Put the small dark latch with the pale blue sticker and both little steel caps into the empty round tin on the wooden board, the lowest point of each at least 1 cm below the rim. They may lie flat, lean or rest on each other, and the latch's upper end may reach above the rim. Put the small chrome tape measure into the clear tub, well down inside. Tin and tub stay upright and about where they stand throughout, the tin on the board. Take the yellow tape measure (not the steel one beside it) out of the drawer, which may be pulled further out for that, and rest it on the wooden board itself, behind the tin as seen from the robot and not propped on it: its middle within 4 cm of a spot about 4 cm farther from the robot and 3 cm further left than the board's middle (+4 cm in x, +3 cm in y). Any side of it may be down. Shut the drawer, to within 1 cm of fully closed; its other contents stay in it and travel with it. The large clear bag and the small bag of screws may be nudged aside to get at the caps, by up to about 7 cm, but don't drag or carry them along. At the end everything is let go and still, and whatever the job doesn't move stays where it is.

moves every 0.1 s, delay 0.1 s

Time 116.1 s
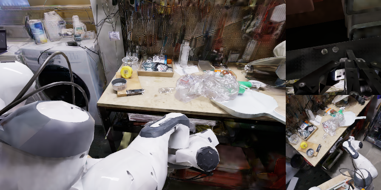C537 R559660369512568572405487528000e465556274

R489483447
R486473448500498501540
R485465453499497501540
R485467466498496501540e484461481
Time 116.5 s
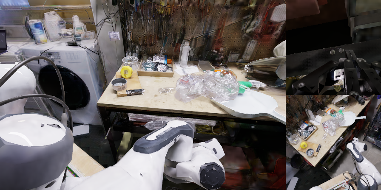C537 R559655353516566573406487532013e459553266

R485471477497495501540e490462489
R486482489497495501540
R488490496497495502540
R490496499498495502540
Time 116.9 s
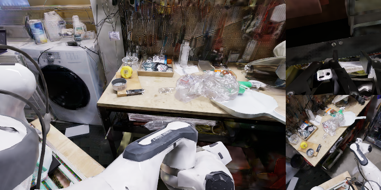C537 R558648348516567572406488531052e455548261

R491498499499496502536
R492499498499497502526
R493499498499497502516
R494499497498497502507
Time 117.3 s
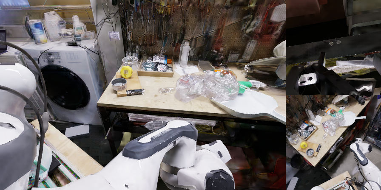C537 R557648348514567573405488530088e455546261

R496500497498498501500
R498502497
R499503499
R500503501
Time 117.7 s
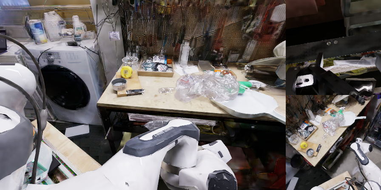C537 R556647347512568572405487528087e455544261

R501502502
R502501502
R502501501
R503501500
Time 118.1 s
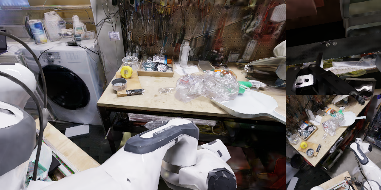C537 R555648348511568572405487527087e455544262

R503500499
R503500499
R503500499
R503500499
R503500500
R503500500
R502500500
hold
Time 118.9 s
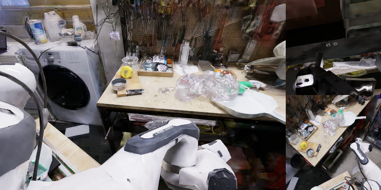C537 R555648347512569572405487528087e455544262

hold
hold
hold
hold
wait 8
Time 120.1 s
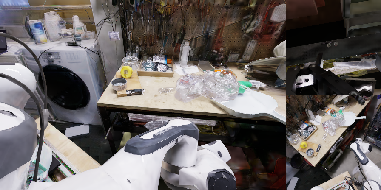C537 R556648347512568572405487528087e455544262

hold
hold
hold
hold
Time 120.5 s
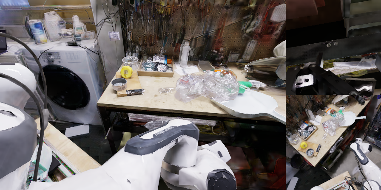C537 R556648347512568572405487528087e455544262

done
